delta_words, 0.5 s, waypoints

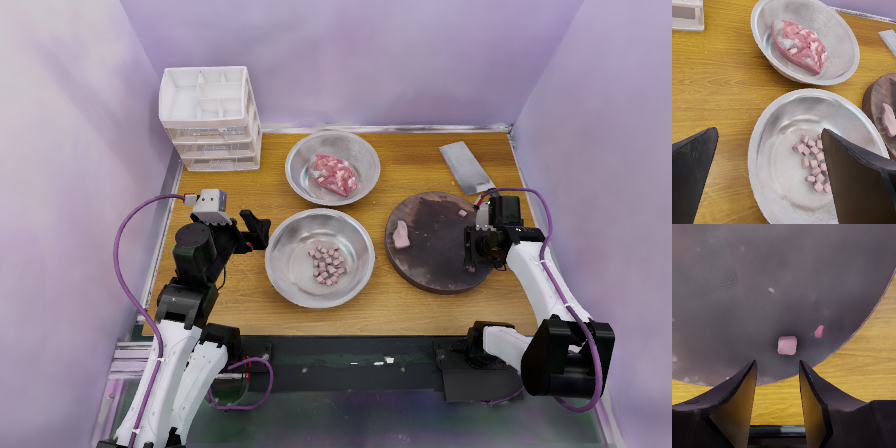R 357 878 391, 0 92 39, 100 0 0, 34. L -195 717 417, 24 25 94, 94 -30 -16, 86. Camera 965, 0 87 50, 100 0 0

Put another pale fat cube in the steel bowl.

R right 8 down 26 away 3 tipaway 1 ccw 2 close 1 L tipaway 0
